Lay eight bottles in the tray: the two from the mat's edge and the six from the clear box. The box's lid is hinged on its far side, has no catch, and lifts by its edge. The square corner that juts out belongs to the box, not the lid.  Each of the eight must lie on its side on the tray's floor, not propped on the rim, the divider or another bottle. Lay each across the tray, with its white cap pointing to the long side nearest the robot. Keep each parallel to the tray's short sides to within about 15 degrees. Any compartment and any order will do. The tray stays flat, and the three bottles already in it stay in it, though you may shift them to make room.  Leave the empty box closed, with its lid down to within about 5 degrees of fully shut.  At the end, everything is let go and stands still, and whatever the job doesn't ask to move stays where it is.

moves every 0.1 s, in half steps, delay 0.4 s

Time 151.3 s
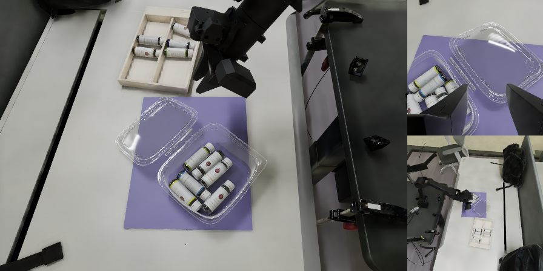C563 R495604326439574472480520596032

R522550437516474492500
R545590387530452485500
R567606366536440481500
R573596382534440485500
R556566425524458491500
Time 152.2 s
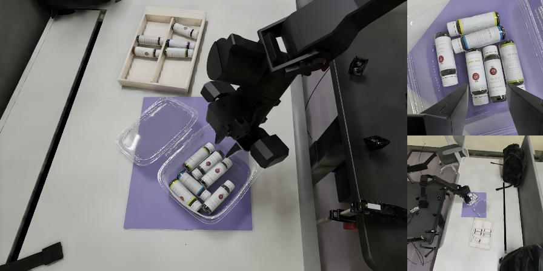C563 R509624300461587470442502582032

hold
hold
R496512498502494498500
R488520498502488498500
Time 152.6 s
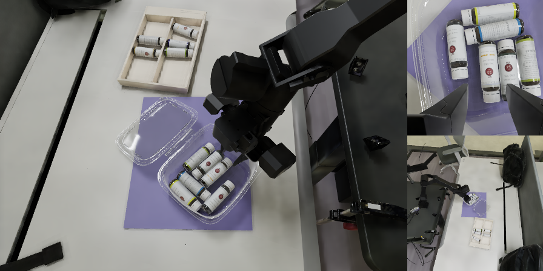C563 R510626299463588471438500579032

R486524498502486498500
R490524500500492500500
R496526498
R498526500
R498528498
R498528498
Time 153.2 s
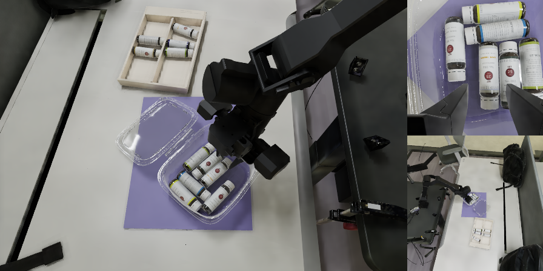C563 R508630298466589469434500575032

R500528500
R500520500
R500516498
R506506490
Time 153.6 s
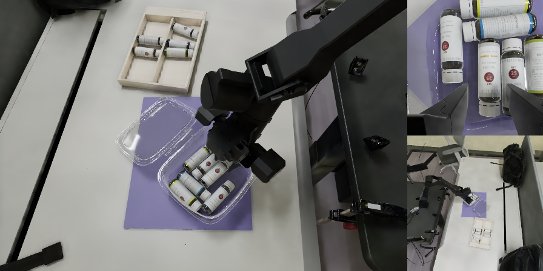C563 R508635298466588469433500574032

R514498482
R516496482
R508496494
R500494504
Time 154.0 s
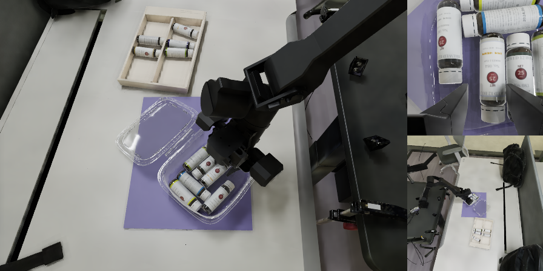C563 R508638298466588469433500574032

R494502510
R490512512
R494518508
R498520502
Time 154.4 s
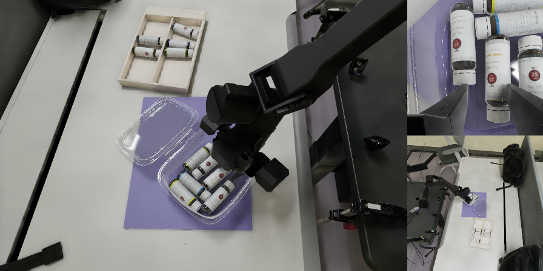C563 R510637295466589469433500574032

R500516500
R500512500
R500506502500500500485
R498506504500500500485
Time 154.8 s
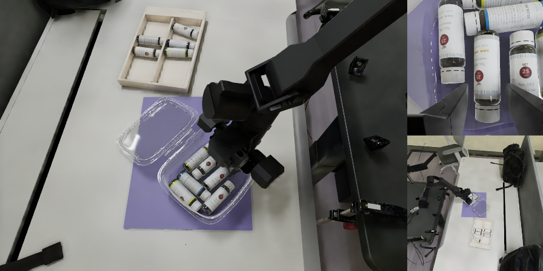C563 R508639297466589469433500575032

R500504502500500500495
hold
R502482500
R502462502
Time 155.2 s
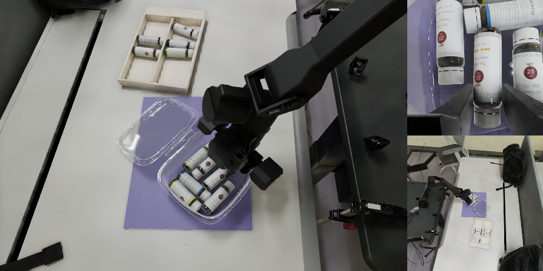C563 R508641297465588468433501574023

R502428500500498500506
R500408502
R478408515500508500500
R455416531502516502500
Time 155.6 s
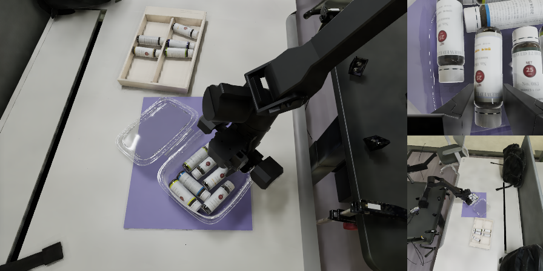C563 R508640297466589469433501575022

R467452523502510502500
R490484508
hold
hold
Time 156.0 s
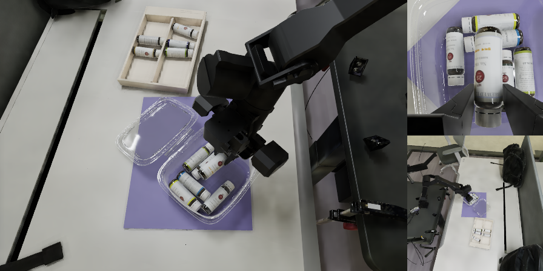C563 R505623299465589470435500576022

hold
hold
R492500506500504500500
R473502521500510500500
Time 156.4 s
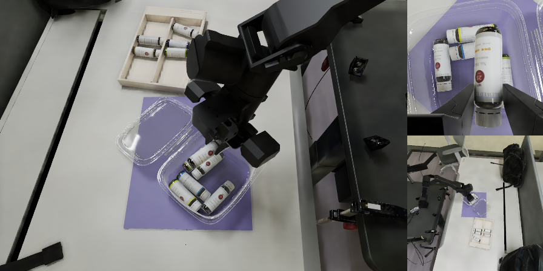C563 R502619301463589472438499578022

R447502545502520502500
R422502570504528504500
R406506592506534506500
R399508613506540506500
R401512632506544506500
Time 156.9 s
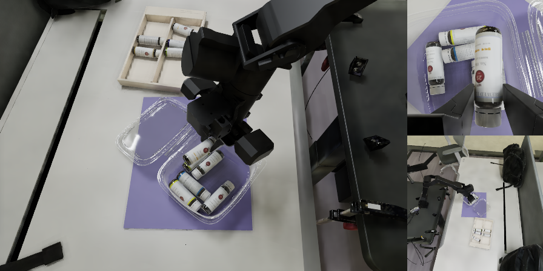C563 R499619304462589473441499581022

R406516646506548508500
R420524652506548508500
R434522654504546508500
R450522649504544506500
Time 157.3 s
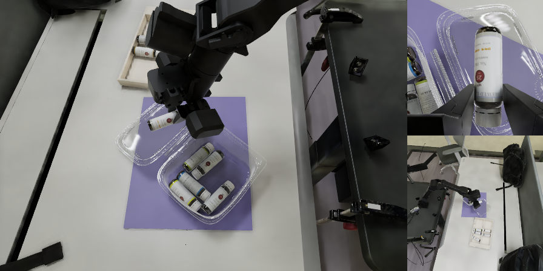C563 R480621323454588487462494592022

R467522637504540506500
R479520614504532506500
R490516584504524504500
R495508552502514504500
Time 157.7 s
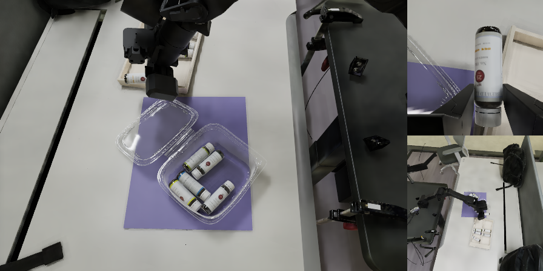C563 R464627353449585507494489599022

R498504518502506502500
hold
hold
hold
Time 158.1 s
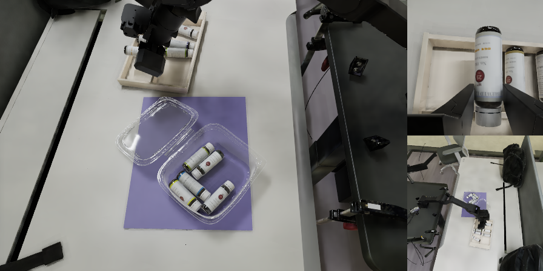C563 R461631374449584520515486598022

hold
hold
hold
R498510504502502498500
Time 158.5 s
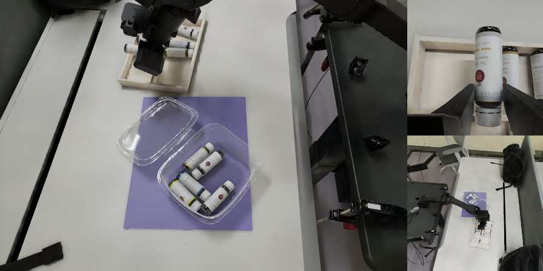C563 R460631375448583521516486598022

R498522508506504496500
R498526506506502498500
R500532502
R498520500
R498520498
R498524498
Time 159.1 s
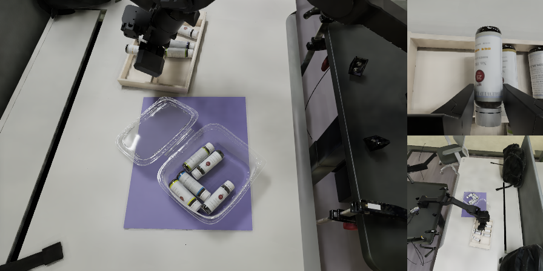C563 R460634376450583524518483597022

R500518500
R500510500
R500506500
R498506498500500500514
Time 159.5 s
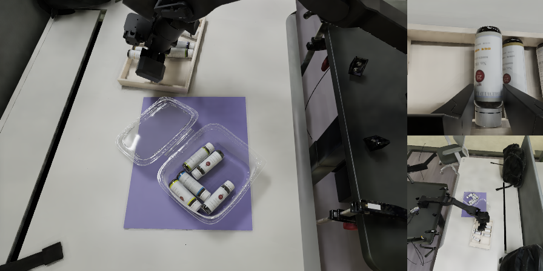C563 R460638376450583524518483597022

R500506500500500500507
R498496498
R500490500500500500494
R504458496
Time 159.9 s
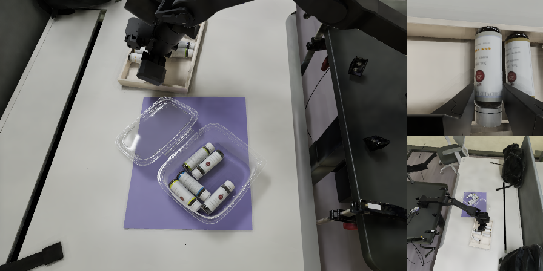C563 R460641376450583524518483597024

R510430496
R525426467492506498505
R536434437484514496506
R540444417480516493500
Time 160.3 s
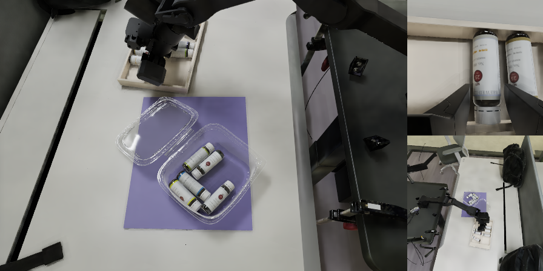C563 R461640376450583524518483597029

R540440417480516493500
R542438423480518493500
R542436423482518494500
R525462453468550505500
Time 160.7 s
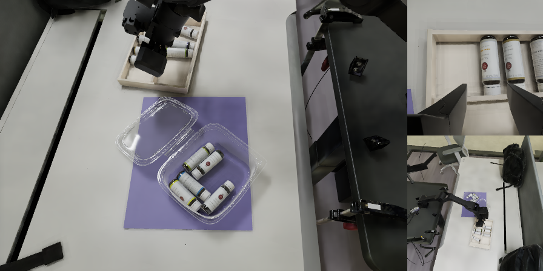C563 R465626368453586522524488596034

R508490484456582515500
R500502504450602519500
R500504502452600519500
R500500496451600521500
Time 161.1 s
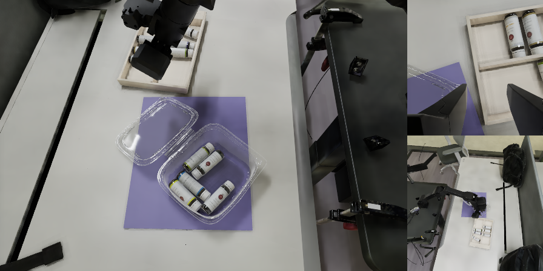C563 R473613353459590517538500592034

R502500500449600521500
R502500498449600521500
R500500500451600521500
R500502498452598519500
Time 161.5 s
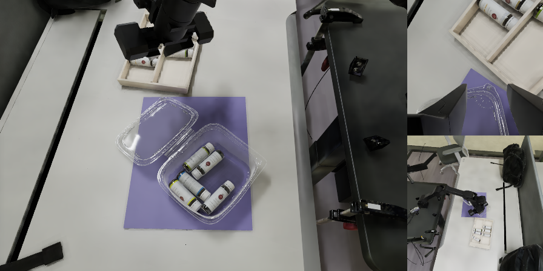C563 R473613353460590516585530543034

R498498500449598521500
R500500500470560511500
R500500500490520504500
hold
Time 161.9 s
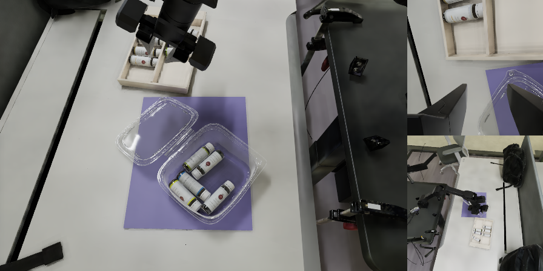C563 R474613353460590517583544466034

hold
hold
hold
R504506482498500496500
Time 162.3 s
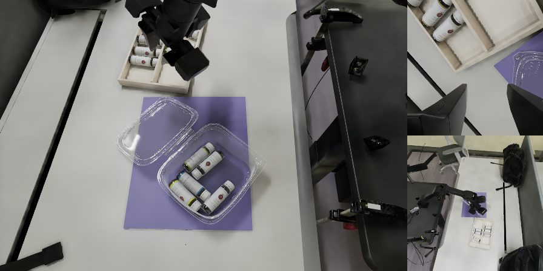C563 R473613353460590516562540433034

R514522434492500488500
R531540377487502476500
R552550333487504466500
R575550318489506460500
R590544324495506458500
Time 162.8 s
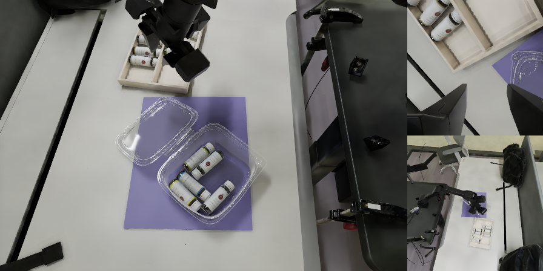C563 R474613350462591515563538432034

R598536350503508460500
R583522388507506470500
R556512431504504482500
R523504475502502492500
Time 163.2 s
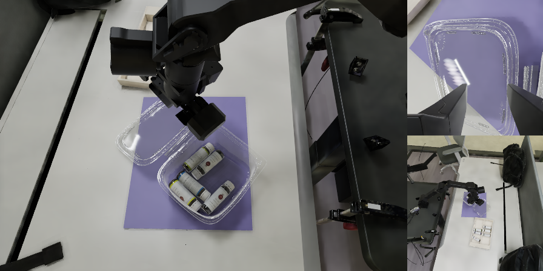C563 R486622318485598510568517428034

R504500498
hold
hold
hold
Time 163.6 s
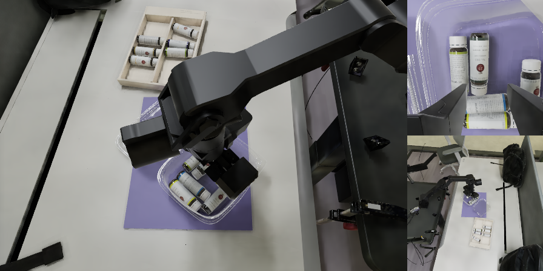C563 R501626298503599513567508426034

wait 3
R500512500
R498524502
R498528502
R498530502500498502500
R498528504
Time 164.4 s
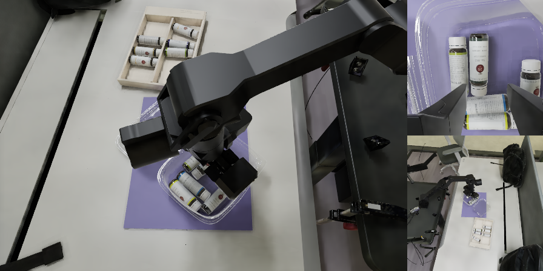C563 R501626298504599514567507426034

R500530504
R498528504
R498530502
R498530504
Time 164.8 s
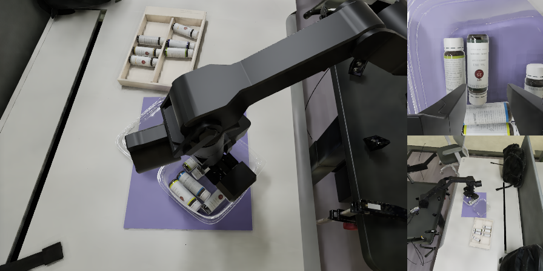C563 R501632299503599514567508426034

R498522502
R498516502
R506506492
R514498484
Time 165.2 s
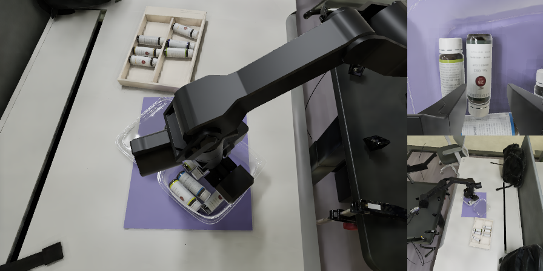C563 R500637299503599513567508426034

R508490488
R502490498
R496500508
R494510512
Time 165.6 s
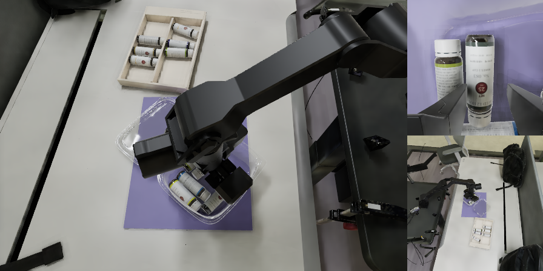C563 R501639299503599514567508427034

R494518506
R496518502
R498516500
R500512502
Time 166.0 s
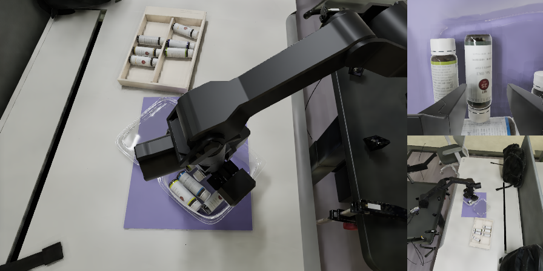C563 R501639298503599514567508426034

R496506502500500500484
R496504504500500500484
R496502504500500500495
R496502506
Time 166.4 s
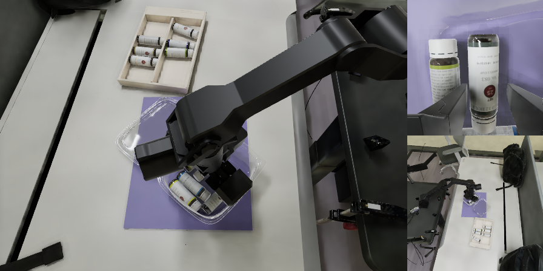C563 R501642299503599513567508426034

R500480504
R502458502
R502426498500498500506
R502402498
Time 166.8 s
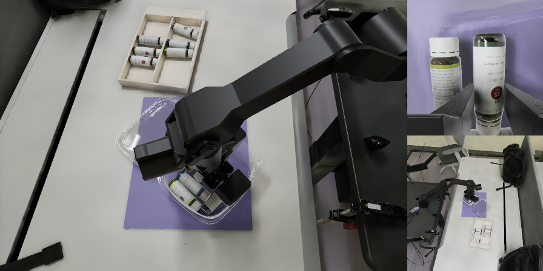C563 R500643299503599513567508426022

R509406522498492500500
R517418544496484500500
R513458534498446494500
R504486510500414490500
